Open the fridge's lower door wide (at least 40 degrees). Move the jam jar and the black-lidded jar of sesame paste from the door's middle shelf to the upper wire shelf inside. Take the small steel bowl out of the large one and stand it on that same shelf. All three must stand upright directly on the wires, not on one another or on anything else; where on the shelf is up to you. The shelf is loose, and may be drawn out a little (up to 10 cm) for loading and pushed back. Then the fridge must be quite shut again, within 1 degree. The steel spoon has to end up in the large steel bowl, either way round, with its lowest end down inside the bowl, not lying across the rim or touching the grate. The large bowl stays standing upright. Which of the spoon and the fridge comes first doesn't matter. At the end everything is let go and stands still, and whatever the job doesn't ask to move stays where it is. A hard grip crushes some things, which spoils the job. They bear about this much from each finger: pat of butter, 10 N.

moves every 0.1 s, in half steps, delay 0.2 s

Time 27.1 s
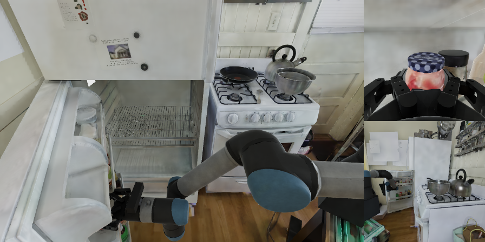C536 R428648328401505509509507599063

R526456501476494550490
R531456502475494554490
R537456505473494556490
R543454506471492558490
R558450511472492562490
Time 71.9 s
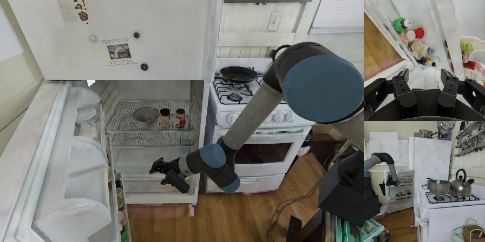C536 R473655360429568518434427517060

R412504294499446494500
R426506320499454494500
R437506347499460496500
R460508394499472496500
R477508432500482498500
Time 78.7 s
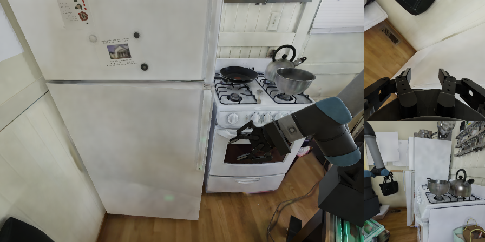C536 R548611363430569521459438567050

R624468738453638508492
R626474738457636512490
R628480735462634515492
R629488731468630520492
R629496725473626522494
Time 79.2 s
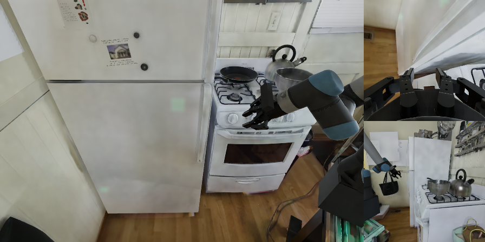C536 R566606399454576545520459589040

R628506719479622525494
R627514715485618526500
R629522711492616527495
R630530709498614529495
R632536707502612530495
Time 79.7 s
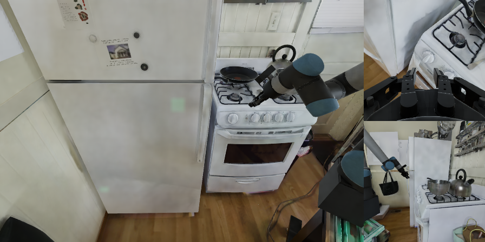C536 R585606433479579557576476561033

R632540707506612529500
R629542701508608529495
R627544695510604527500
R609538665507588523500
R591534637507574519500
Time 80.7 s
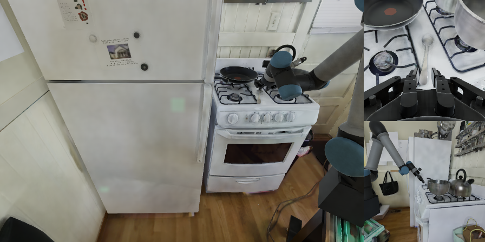C536 R616615482518577562596499473025

R505504505
R503504504
R502502502
hold
hold
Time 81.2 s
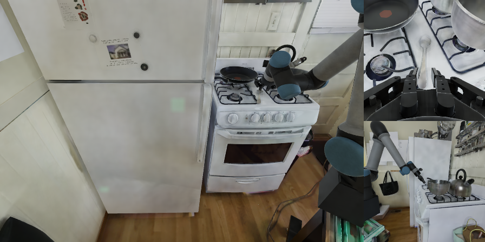C536 R617615484519577561595500470025

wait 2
R505514522
R512526543
R522544572
R529558595
R532564603
R532568605
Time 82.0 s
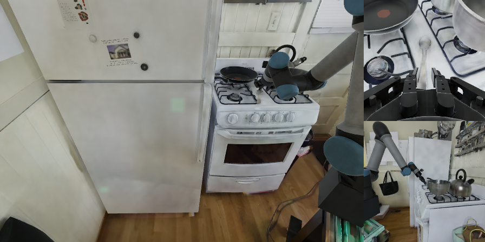C536 R619618488519577561595500470025

R528564587
R521560570
R517554552
R511552541
R508538527
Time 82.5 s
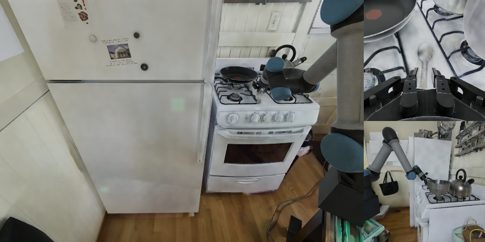C536 R623628502519577561595500470025

R504524518
R501512510502500500475
R501506504502500500475
R500502502500500500475
hold
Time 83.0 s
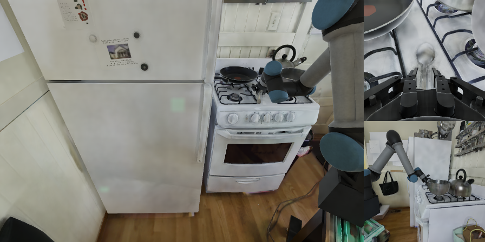C536 R624633506519577561595500470025

R500500500500500500484
R500500500500500500489
R500500500500500500489
R500500500500500500489
R500486500
R500474500
R500454500
R500436500
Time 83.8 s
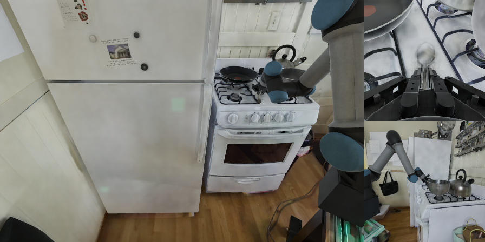C536 R624633506520577561595500470011

R500428500
R500422500
R500438500
R498456502
R498472502
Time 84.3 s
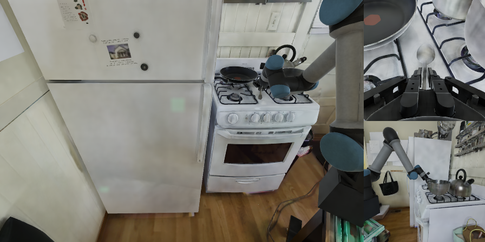C536 R624625506520577561595500470011

R498482502
R500488502
R500490500
R500492500
R500494500
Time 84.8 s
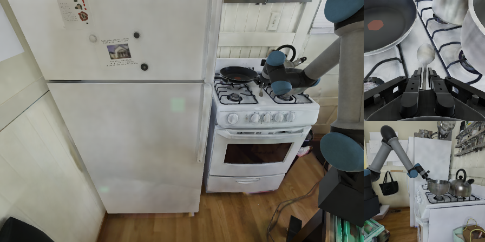C536 R624622506520577561595500470011

hold
hold
hold
hold
hold
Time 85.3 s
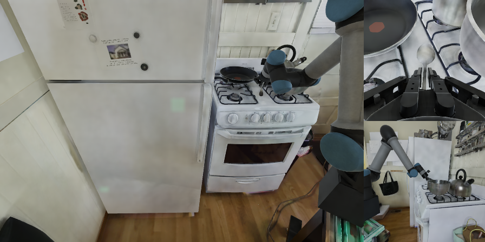C536 R624620506519577561595500470011

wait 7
R500476500
R500450500
R500402500
R502358502
R527346507498492500490
R552344511496484501490
R599370517494472503490
R638394522490462503490
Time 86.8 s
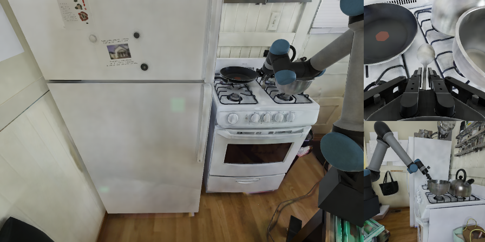C536 R625607506519577561596500470011

R666428522486460504490
R684452518482462504490
R687482510476472505490
R684502502472482504490
R653526496462490505490
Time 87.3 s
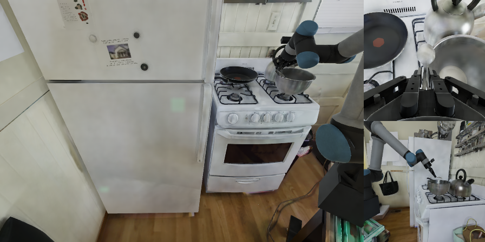C536 R645594509508582557599500487011

R624542492454494504490
R581558489446498505490
R549570489440498504490
R527576488438500504490
R513578488440500504490
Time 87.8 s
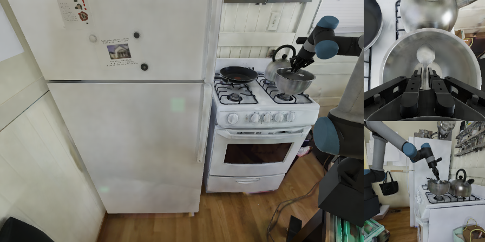C536 R667599508503592539600500493011

R507572489446500503490
R501564490452500502490
R499546492466500502490
R499528496478500501490
R500514498488500502490
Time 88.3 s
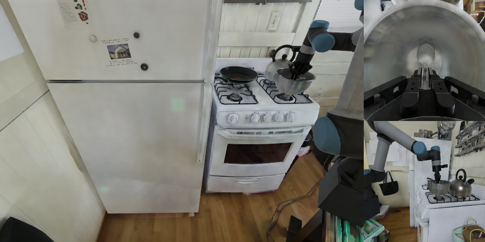C536 R669610506501599511600500493011

R498506500
hold
hold
hold
hold
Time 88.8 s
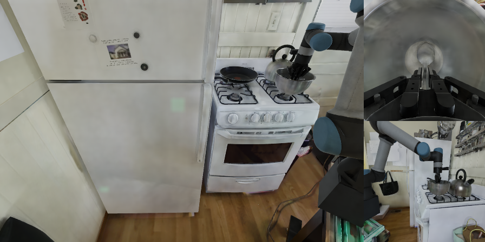C536 R669613506500600503600500493011

hold
hold
hold
R500498500500500500519
R500498500500500500519
R500498500500500500519
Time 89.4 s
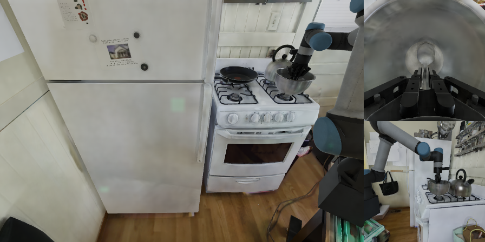C536 R669613506500600503600500493011

R500498500500500500520
R502470498500500500519
R501444496
R501408492502500500506
R500380488502500500506
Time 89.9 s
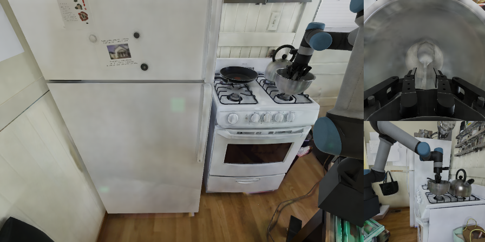C536 R669612506500600503600500493030

R499352480502500500507
R501332474500500500506
R500342472500500500506
R501356474
R501398480
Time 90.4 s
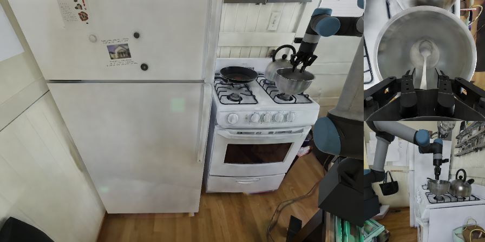C536 R669594504500600503600500493037

R502432486
R503462492
R503480496
R504488497
R504492499
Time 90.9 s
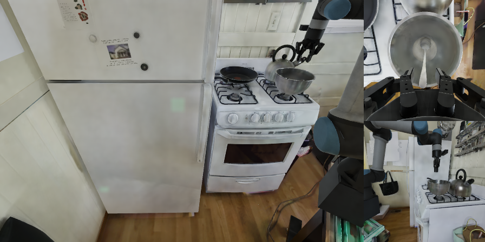C536 R668580501500600503600501493040

R502494500
hold
hold
hold
hold
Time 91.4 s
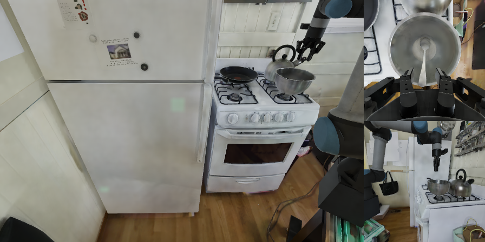C536 R669579501500600503600500493040

hold
hold
hold
hold
hold
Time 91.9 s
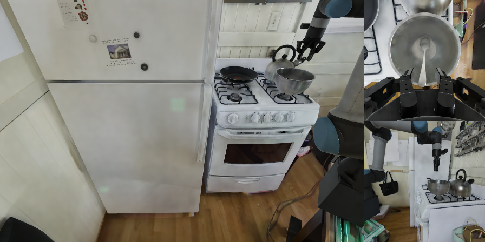C536 R669579501500600503600500493040

hold
hold
hold
hold
hold
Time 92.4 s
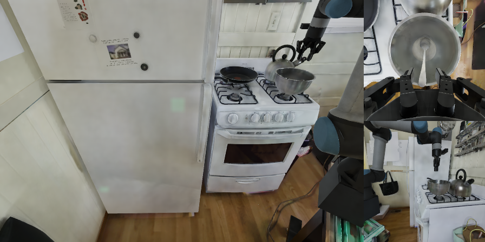C536 R669579501500600503600500493040

hold
hold
hold
hold
hold
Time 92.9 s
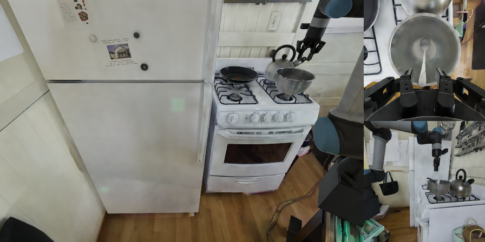C536 R669579501500600503600500493040

done
